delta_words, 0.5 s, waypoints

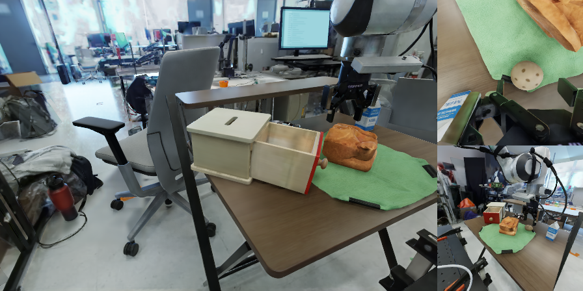R 356 223 581, 0 100 0, -100 0 -8, 79. Camera 281, -1 46 89, 100 2 0

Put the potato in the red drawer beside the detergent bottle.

R right 1 down 29 tipaway 0 close 1
